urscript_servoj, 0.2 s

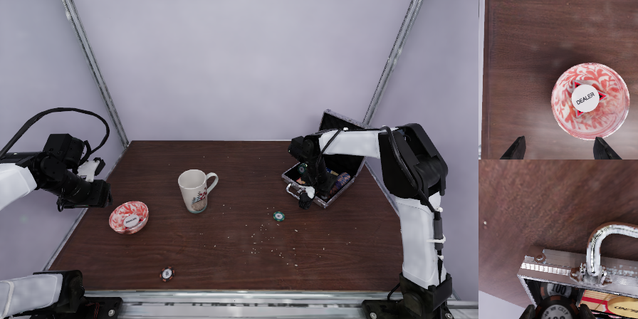R joints 27 120 90 -63 24 -106, 369 -285 58, 13 -39 -91, 73 66 -18, 38. L joints 2 60 49 -55 0 0, 238 409 151, 41 1 -91, 4 -100 0, 57. Camera -178 6 652, 77 1 -63, 1 -100 0
servoj([0.4720, 2.1017, 1.5690, -1.0974, 0.4157, -1.8507]) # right
rq_move(153) # right
servoj([0.0412, 1.0511, 0.8573, -0.9591, 0.0005, 0.0030]) # left
rq_move(103) # left

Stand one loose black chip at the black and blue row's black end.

servoj([0.4589, 2.1358, 1.5604, -1.0813, 0.4165, -1.8551]) # right
rq_move(182) # right
